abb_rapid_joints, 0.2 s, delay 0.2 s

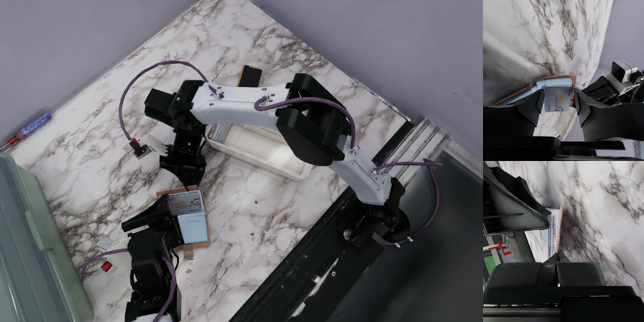R joints 23 135 108 -59 -50 -24, 349 -27 46, -28 73 -62, 63 -35 -69, 0. L joints -37 99 39 25 -11 -95, 351 45 46, 75 -32 -58, 51 -28 81, 57. Camera 149 3 752, 21 -22 -95, -72 -69 0
T_ROB_R: MoveAbsJ [22.6,135.3,107.5,-59.4,-50.5,-24.4], vmax, fine, tool0;
T_ROB_R: g_MoveTo 0.0;
T_ROB_L: MoveAbsJ [-36.7,99.4,39.2,24.8,-10.7,-94.6], vmax, fine, tool0;
T_ROB_L: g_MoveTo 57.4;

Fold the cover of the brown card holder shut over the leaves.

T_ROB_R: MoveAbsJ [22.6,135.3,107.4,-59.3,-50.4,-24.4], vmax, fine, tool0;
T_ROB_L: MoveAbsJ [-36.7,99.4,39.2,24.8,-10.5,-94.6], vmax, fine, tool0;
T_ROB_L: g_MoveTo 68.1;
